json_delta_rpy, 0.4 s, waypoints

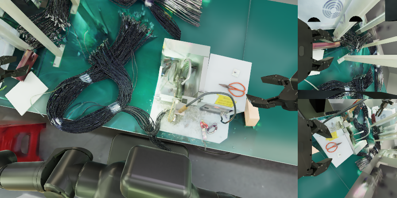R 428 -341 255, 32 50 -80, 84 -54 0, 90. L 376 704 114, 65 -14 -75, -36 -92 -14, 66. Camera 155 27 992, 19 4 -98, 20 -98 0

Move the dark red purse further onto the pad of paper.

{"right": {"position": {"x": 0.0, "y": 0.0, "z": -0.2}}, "left": {"position": {"x": -20.6, "y": 41.6, "z": -15.2}, "rotation": {"roll": -6.5, "pitch": 5.1, "yaw": 7.7}}}
